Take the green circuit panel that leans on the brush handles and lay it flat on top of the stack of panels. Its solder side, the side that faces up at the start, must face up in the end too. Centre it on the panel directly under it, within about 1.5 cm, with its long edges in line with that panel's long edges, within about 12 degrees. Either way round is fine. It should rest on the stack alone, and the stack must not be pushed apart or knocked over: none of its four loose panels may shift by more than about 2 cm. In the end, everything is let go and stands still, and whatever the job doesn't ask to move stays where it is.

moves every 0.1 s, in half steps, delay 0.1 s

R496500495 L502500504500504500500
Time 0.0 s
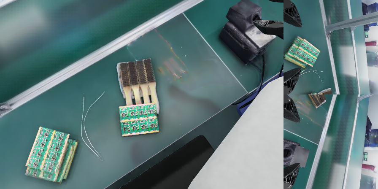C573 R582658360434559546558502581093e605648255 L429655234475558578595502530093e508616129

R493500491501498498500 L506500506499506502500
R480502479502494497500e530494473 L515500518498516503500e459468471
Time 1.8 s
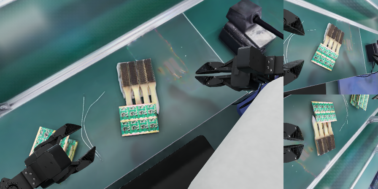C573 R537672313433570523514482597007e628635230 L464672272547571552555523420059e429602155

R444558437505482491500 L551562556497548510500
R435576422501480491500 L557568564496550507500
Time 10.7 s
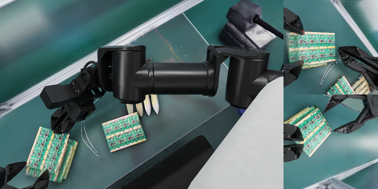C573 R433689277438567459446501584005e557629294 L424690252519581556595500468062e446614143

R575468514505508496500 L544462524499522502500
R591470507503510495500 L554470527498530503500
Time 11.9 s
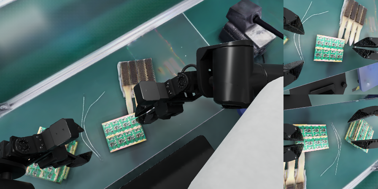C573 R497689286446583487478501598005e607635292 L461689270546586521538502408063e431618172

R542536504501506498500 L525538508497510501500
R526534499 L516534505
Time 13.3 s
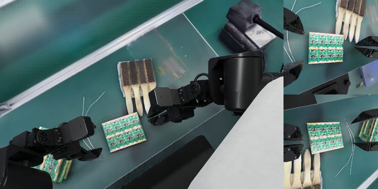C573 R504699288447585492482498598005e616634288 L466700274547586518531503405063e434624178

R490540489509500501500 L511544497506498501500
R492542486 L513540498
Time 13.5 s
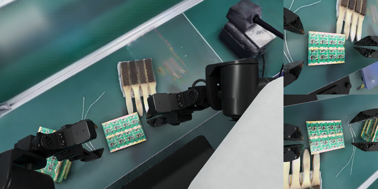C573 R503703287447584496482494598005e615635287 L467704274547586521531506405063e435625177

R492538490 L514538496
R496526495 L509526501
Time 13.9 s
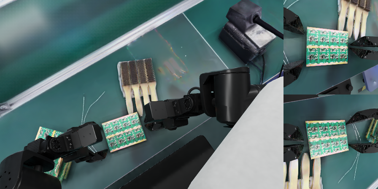C573 R502709286447585496482493598005e614637285 L469710274546586522532507405063e437627177

R490506497 L510504503
R487500495 L514502504
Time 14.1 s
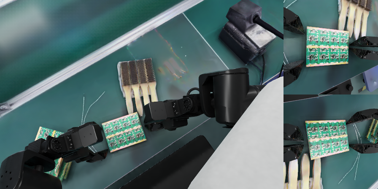C573 R502710285447585496482493598005e613637285 L469711274546586522532507405063e437627177

R486496496 L515500502
R487494495 L513498501
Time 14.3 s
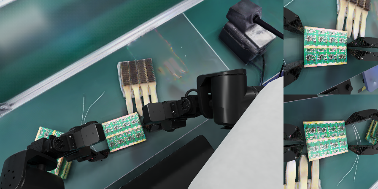C573 R500710285447585496482493598005e612638285 L470711274546586522532507405063e438628178

R487492495 L518498501
R485488494 L521496501
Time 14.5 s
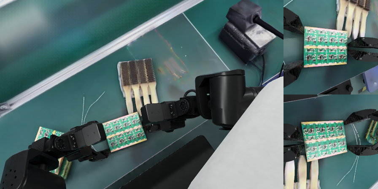C573 R500710285448585496482493598005e611638285 L471711275546586522532507406063e438628178

R482486492 L525494501
R483486490 L524494503
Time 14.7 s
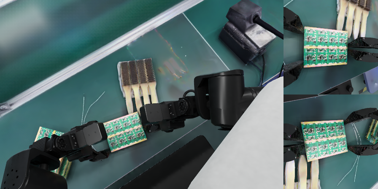C573 R500710285449586497483493598005e611638284 L471711275545587522533507406063e438628178

R483486490 L524494503
R483486490 L522494502500504496500
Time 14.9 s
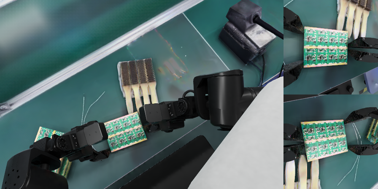C573 R500710285449586497483493598005e610639284 L471711275544587522533507406064e438628178

R483486490 L522494502500504496500
R483486490 L522494502500504496500
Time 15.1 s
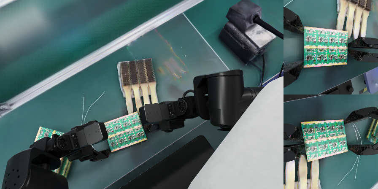C573 R500710285449586497483493598005e610639284 L471711275544587522533507406063e438628178

R483486490 L522494502
R483486490 L522494502
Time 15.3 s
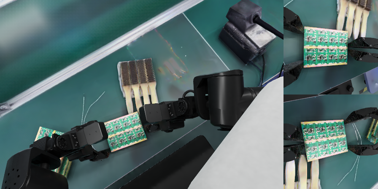C573 R500710285449586497483493598005e610639284 L471711275544587521533507406063e438628178

R483486490 L522494502
R481484489 L525494501
R478482490 L530492501
R477474489 L530486501
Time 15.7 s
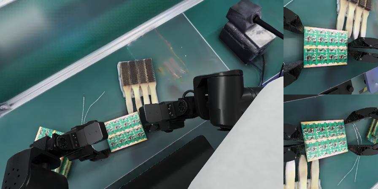C573 R500710285449586498483493598005e610639284 L471711275544587521533507406064e438628178

R477468489497498505500 L530480501501504494500
R476462486494498506500 L528472500497504494500
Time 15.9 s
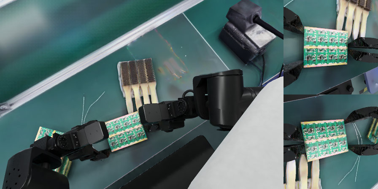C573 R501709285450587498483493598005e609639285 L471710275544587521533507406064e438628178

R473456486491498507500 L526466499495502492500
R474454489489498507500 L524464503495504492500
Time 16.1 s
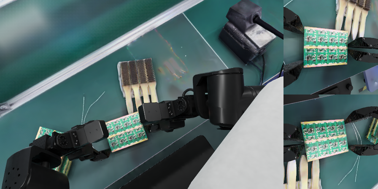C573 R501708285451587496483495598005e609639285 L471708274544587519533504406064e438628179

R474456489489496507500 L524466503493504491500
R475462492493496508500 L524472503497504494500
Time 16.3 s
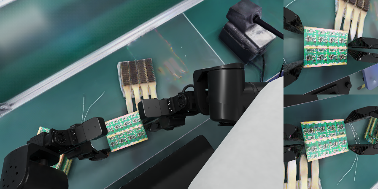C573 R501705284451587493483498599005e608638286 L471706274545588517533501406064e437628180

R477468491496498507500 L526478504500504496500
R478474487496498507500 L527484502500504496500
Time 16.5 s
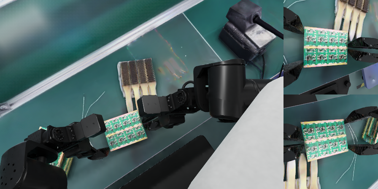C573 R501704285451587492483500599005e608638287 L471704274545588516533500406064e437627180

R475476488498498508500 L525488501501504494500
R476480486499496506500 L526492499501504494500
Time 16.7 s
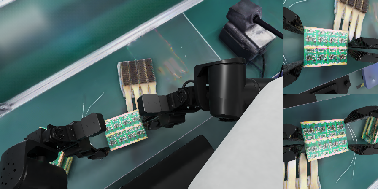C573 R501703285451587492484500599005e608638287 L471703274545588516533500406064e437627181

R478480487498496508500 L526492499501504494500
R476480486498496508500 L526492499501504494500
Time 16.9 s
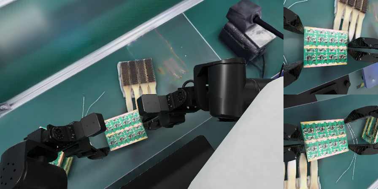C573 R501703285452587492483500599005e608638287 L471703275545588516533500406064e437627181

R476480486498498508500 L526492499501504494500
R478480487498498508500 L526492499501504494500
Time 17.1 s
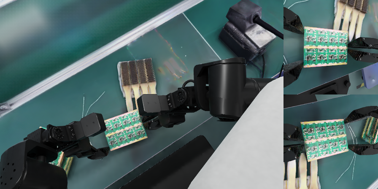C573 R500703285451587492483500599005e608638287 L471703275545588516533500406064e437627181

R478480487498498508500 L526492499501504494500
R476480486498496508500 L526492499501504494500
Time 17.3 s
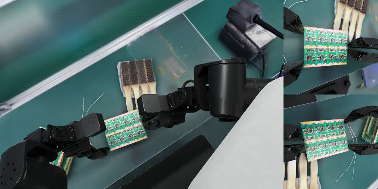C573 R501703285451587492484500599005e608638287 L471703275545588516533500406064e437627181

R476480486498496508500 L526492499501504494500
R478480487498496508500 L526492499501504494500
R478478487498496508500 L526492499501504494500
R478474487499498506500 L524486498501504494500
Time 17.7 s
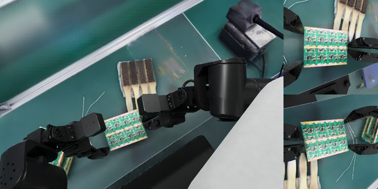C573 R500703285451587492483500599005e608638287 L471703275545588516533500406064e437627181

R477470489499498506500 L523482497501504494500
R472466488498496508500 L519478495500502496500
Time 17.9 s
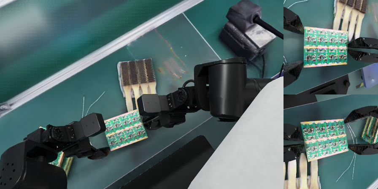C573 R501702285452587492484500599005e607638287 L471703274546588516533500406064e436627180

R469462489497494510500 L517474494500500496500
R463460488497492510500 L511472493501496494500
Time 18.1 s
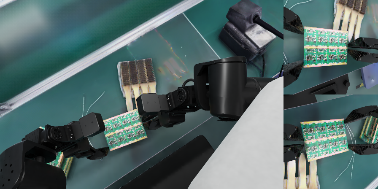C573 R500701285451587492483500599005e607638287 L471701274545588516534500406064e436626180

R459460487497490510500 L506472490501494494500
R451462485498490511500 L501474487500492496500
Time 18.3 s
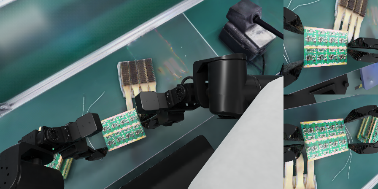C573 R498698285451586490481500598005e606638289 L469699273545587518537500407064e435625178

R449464484498488511500 L499474486500492496500
R446466482496488511500e469490526 L495476485502492497500
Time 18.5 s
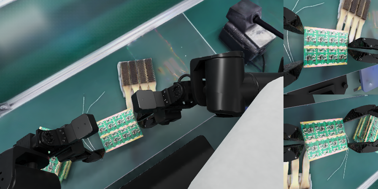C573 R496696285450586489479500598005e604637291 L467697272544588519541500409064e435624176

R443468483496488511500 L492478486503490495500
R443470483497488510500 L493480484501488494500
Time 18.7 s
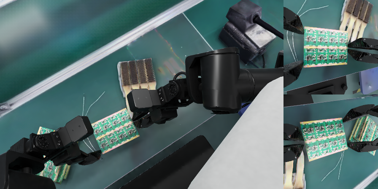C573 R492695285449585487476500597005e601636293 L464696271543588522545500411064e434622173

R442472480497488510500 L493482484500488496500
R442474480496488511500 L492482486502488497500
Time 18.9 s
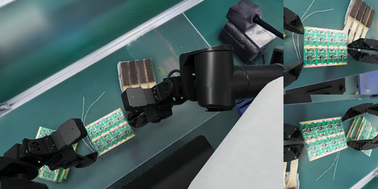C573 R488694285448584485473500596005e598635295 L461694269542588524550500413064e433621170

R443476478496488511500 L492484486502488497500
R444476476496488511500 L493484484500488496500
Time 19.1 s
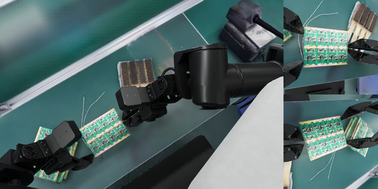C573 R484693285447583484471500596005e596635296 L458694268540588527555500416064e433619168

R443478475496488511500 L492484486501488494500
R443478475496488511500 L491486488503488495500
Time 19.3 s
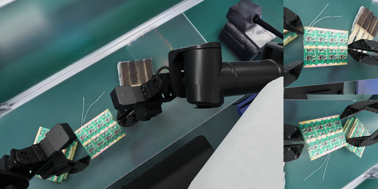C573 R480692285446582482469500595005e593634297 L455693266539588528560500420064e433617165

R444478474495488509500 L492486486502488497500
R445480472495488509500 L492486486502488497500
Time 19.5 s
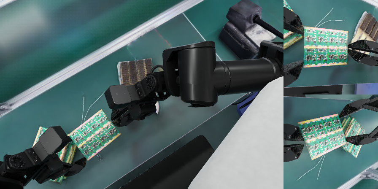C573 R476692284445581480466500594005e590634298 L452692264537588531564500423064e433616163

R442480473494488510500 L490486489502486497500
R443482471494488510500 L493488489503486495500e512498475
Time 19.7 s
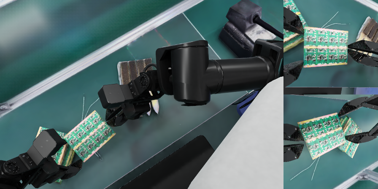C573 R472691284444580478464500593005e587633299 L449692263535588533569500427064e433614160

R446482470494488510500 L492488490503488495500e514500476
R447482469495486509500 L493490491503486495500
